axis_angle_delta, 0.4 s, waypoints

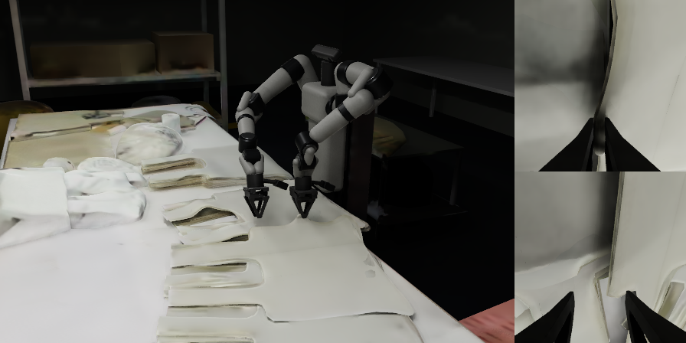R 377 274 92, 4 30 -95, 9 95 30, 42. L 225 312 82, 2 16 -99, 7 99 16, 8. Camera 937 1751 820, -33 -88 -34, -94 35 0

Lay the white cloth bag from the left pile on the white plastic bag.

right position: -0.1 0.5 0.0; rotation: -0.53 -0.01 0.85 0.7; gripper: 4.3
left position: -0.5 -1.0 -0.3; rotation: -0.67 -0.01 0.74 0.7; gripper: 0.0
